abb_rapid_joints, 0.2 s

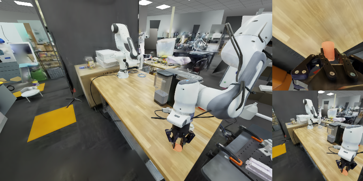R joints -19 43 56 -137 -45 147 -78, 295 353 60, -22 11 -97, -51 -86 2, 35. Camera 158 660 545, 78 -38 -50, -44 -90 0
MoveAbsJ [-19.2,43.4,55.9,-136.7,-45.5,147.3,-77.9], vmax, fine, tool0;
g_MoveTo 35.4;

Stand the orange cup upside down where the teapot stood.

MoveAbsJ [-30.4,60.5,60.3,-134.8,-34.8,142.7,-95.1], vmax, fine, tool0;
g_MoveTo 0.2;
